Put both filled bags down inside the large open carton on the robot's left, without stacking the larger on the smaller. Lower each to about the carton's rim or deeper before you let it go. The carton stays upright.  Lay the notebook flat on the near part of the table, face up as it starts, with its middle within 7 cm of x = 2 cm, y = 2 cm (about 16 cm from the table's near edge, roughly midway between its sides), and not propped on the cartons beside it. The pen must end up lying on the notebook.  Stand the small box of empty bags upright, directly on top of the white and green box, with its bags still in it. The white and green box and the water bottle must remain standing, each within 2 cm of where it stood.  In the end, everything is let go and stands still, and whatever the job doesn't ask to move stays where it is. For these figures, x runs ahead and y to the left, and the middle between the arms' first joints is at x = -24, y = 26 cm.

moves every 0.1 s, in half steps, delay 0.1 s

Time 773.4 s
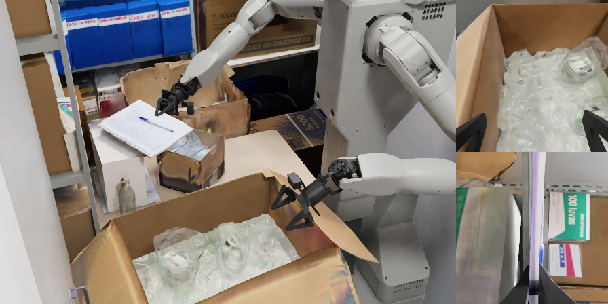C536 R432777690453508412496400493006e532726801 L532774549419550470465499594089e683759573

R570510530502506499495
R571510528e548486543
R571510528501504498495e547486540
R571514528502506499495
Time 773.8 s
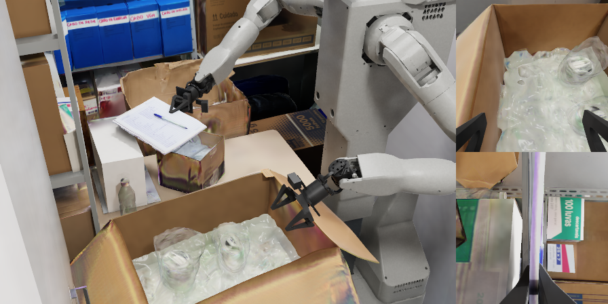C536 R445777694451507413496400494006e540723809 L532774549419550470465499594089e683759573

R575518530503506497494
R573512529
R569508528502504499494
R569510528504504499494
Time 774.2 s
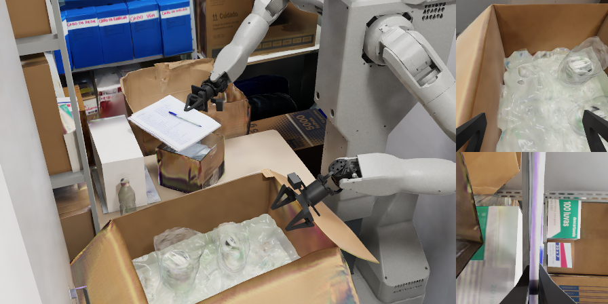C536 R458778698447508415495400494006e547718816 L532774549419550470465499594089e683759573

R571510527504504499494
R573510527502504499494
R571512527503504497495
R571512527503504497494
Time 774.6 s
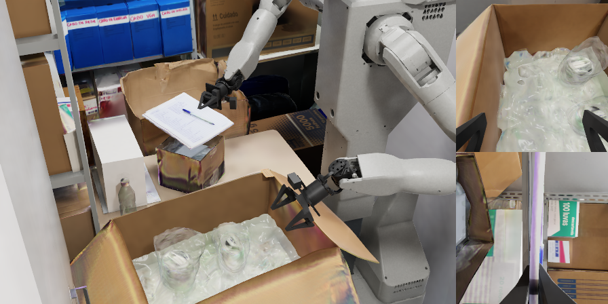C536 R471778703445509417494400493006e554713821 L532774549419550470465499594089e683759573

R571510527504504499494
R574510525504504499494
R574512525504504499495
R574512525502504499494
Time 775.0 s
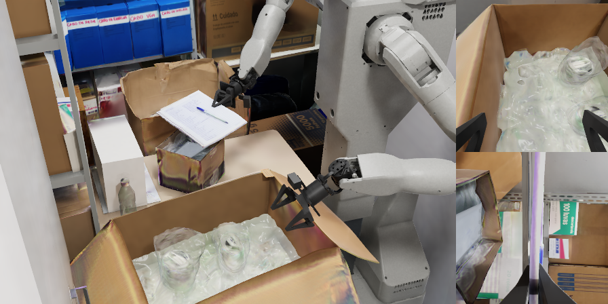C536 R482779707442510419493401493006e559708825 L532774549419550470465499594089e683759573

R574510525503504497495
R574510525503504497495
R574508525504504499494
R574510523
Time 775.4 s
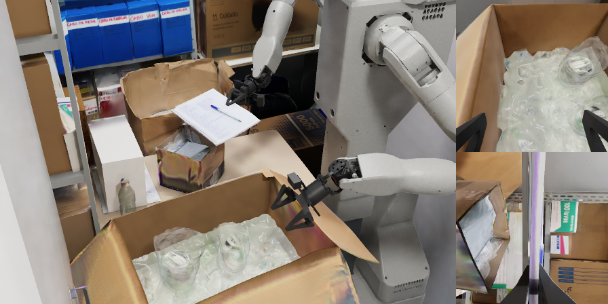C536 R497779712439511422492401492006e565702828 L532774549419550470465499594089e683759573

R574512523503502497495
R574510523503504497495
R574508523505504497495
R574508523504502499495
